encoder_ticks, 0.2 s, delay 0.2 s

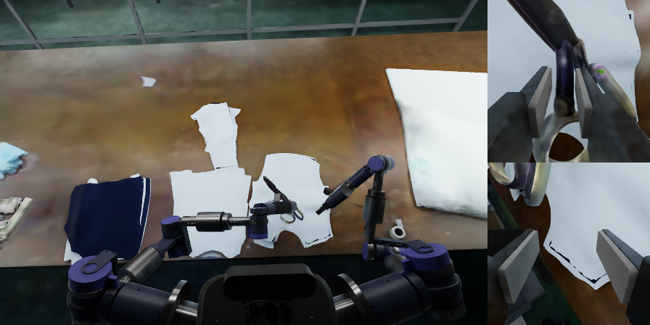R joints 122 -77 -67 -95 48 139 -19, 387 -288 125, -20 53 -82, 63 -58 -52, 45. L joints 37 98 -18 -87 -22 82 -93, 417 -135 103, 40 -42 -81, -14 -91 40, 18. Camera -100 32 1253, 55 1 -83, -3 -100 -3
3436,1175,1282,968,2594,3625,1830,45,2471,3165,1841,1063,1799,2981,988,18

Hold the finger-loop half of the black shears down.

3395,1363,1293,1003,2727,3621,1609,45,2506,3005,1806,909,1761,2979,1054,0
